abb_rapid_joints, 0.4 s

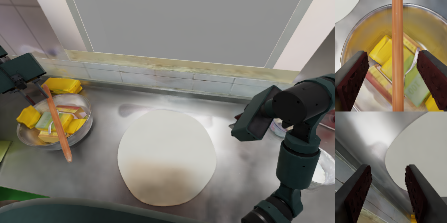R joints 146 -123 66 98 -7 -130 -29, 503 -150 216, 38 21 -90, -85 47 -25, 30. L joints -143 -42 110 -76 -82 123 118, 480 565 224, -23 -42 -88, -72 68 -14, 43. Base. Head 10 50. Camera 158 11 648, 63 12 -77, 18 -98 -1
T_ROB_R: MoveAbsJ [146.3,-123.3,66.1,98.0,-6.6,-130.1,-29.0], vmax, fine, tool0;
T_ROB_R: g_MoveTo 29.7;
T_ROB_L: MoveAbsJ [-142.7,-42.5,109.5,-76.4,-82.4,122.8,117.8], vmax, fine, tool0;
T_ROB_L: g_MoveTo 42.6;
Set_base [0.0,0.0,0.0];
Set_head [10.1,50.0];

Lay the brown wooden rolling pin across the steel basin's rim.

T_ROB_R: g_MoveTo 30.2;
T_ROB_L: MoveAbsJ [-143.8,-42.3,109.3,-77.1,-83.5,123.9,116.1], vmax, fine, tool0;
T_ROB_L: g_MoveTo 43.4;
Set_head [10.0,49.9];
